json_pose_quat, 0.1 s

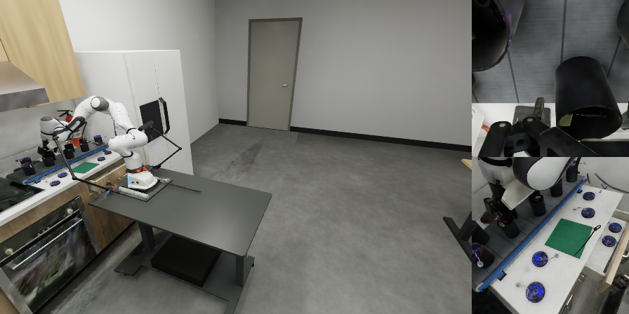R 720 152 289, 41 2 -91, -2 100 1, 83. Camera -1264 1089 1081, 33 -83 -45, -93 -37 0
{"arm": {"position": [0.720, 0.152, 0.289], "rotation": [0.211, -0.007, 0.977, 0.007], "gripper": 0.083}}

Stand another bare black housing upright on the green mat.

{"arm": {"position": [0.727, 0.152, 0.292], "rotation": [0.217, -0.003, 0.976, 0.001], "gripper": 0.043}}
